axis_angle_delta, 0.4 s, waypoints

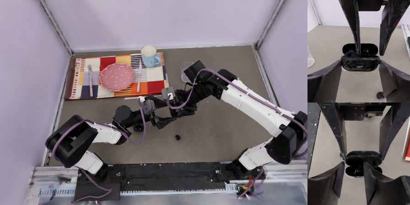R 200 -38 211, -10 68 -73, 98 21 6, 36. L 214 -15 192, 22 -97 14, -97 -23 -6, 67. Camera -179 29 951, 50 3 -87, -1 -100 -5

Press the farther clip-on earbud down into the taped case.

right position: 0.2 0.0 0.1; rotation: -0.90 0.21 0.37 0.2; gripper: 2.1
left rotation: -0.33 0.11 -0.94 0.5; gripper: 2.7
